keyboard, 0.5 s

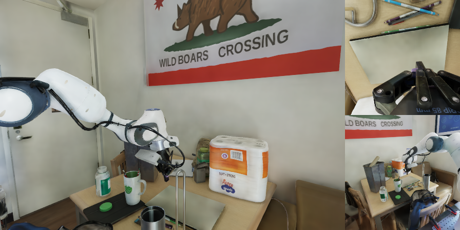R -36 392 773, 14 98 14, -72 0 69, 0. Camera 569, 0 11 99, 100 2 0

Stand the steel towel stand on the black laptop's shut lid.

> d11 r98 s53 i3 e4 l4 z40
